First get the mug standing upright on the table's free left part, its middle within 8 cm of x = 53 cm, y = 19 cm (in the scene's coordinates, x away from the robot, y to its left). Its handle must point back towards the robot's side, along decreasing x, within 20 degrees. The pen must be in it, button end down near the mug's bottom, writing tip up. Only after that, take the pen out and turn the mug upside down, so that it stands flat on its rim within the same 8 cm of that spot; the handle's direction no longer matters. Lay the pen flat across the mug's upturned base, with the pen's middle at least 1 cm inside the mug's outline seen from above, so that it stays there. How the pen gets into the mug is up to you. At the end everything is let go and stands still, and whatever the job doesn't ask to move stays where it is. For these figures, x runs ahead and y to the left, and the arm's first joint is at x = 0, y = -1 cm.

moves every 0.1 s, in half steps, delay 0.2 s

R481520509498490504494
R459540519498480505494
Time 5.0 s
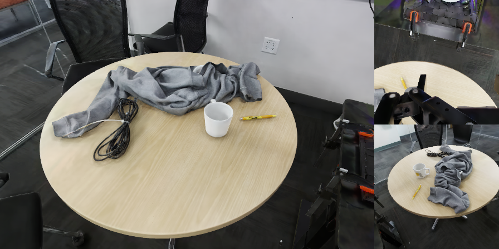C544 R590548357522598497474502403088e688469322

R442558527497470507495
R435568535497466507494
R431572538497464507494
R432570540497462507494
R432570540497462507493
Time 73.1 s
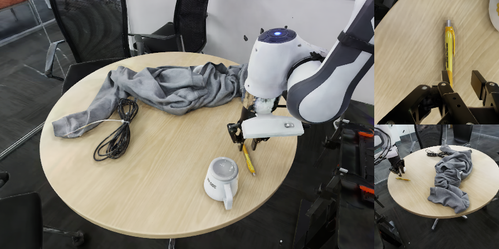C544 R542639365500600500400500493036e603480348

hold
R505522498501496498500
R511544494499490497500
R511560494500490500500
R508568497500492500500
R502558501
R497544503
R494526504
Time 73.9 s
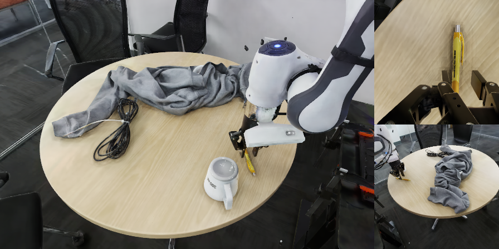C544 R544646363501600500401501490036e599484349

R494512504
R497508503500498500464
R498508504500498500464
R501508503500498500466
R505510502501498498476
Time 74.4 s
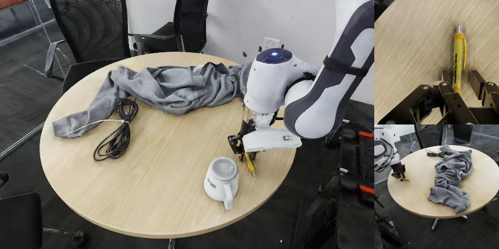C544 R543650363500600500401500489029e596487350

R510504502501498498486
R510504502501498498491
R510504502501498498491
R510504502501498498491
R510504502
R510504502
R510504502
R510504502
R509460500
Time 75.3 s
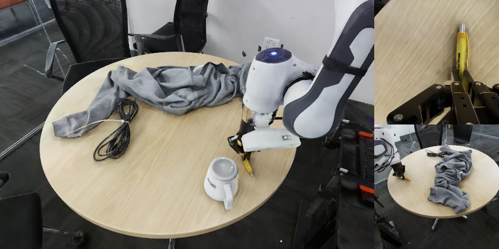C544 R543649363500600499401500489009e597486349

R508416497
R502374490
R492336483
R495360482
R477372462
R464388443
R448414429
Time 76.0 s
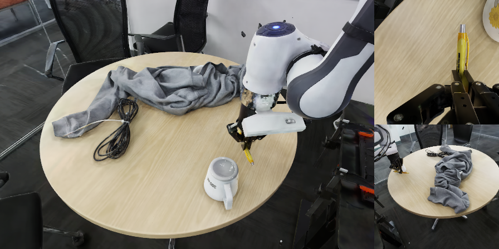C544 R540634362500600499401500487009e606478347

R437434424
R436452433
R451466452503506499491
R453478462503506499491
R458486466503506497491
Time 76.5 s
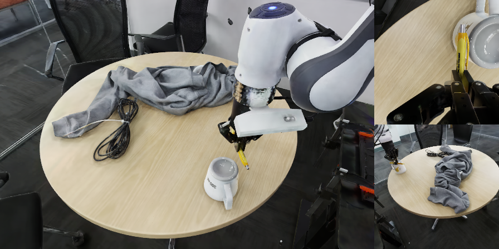C544 R531622350500600499401499486009e611473341

R460490467503506497491
R462490468502504496491
R465490471
R469488476
R470486478503506499491
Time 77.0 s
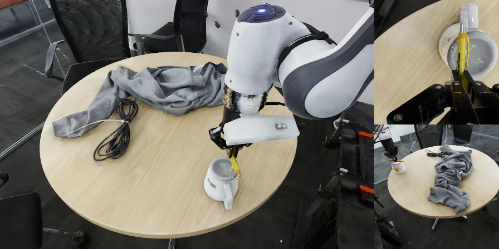C544 R526622345500600499401500486009e609475339

R473486477503506499491
R476486476503506499491
R477486479503506499491
R481484483503506497491
R484484486503506497491
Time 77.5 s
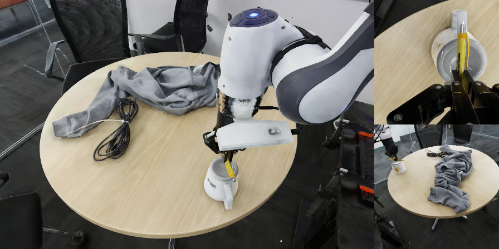C544 R522622342500600499401499486009e607476338

R487484490
R488484493
R490484493
R490484493
R492484492
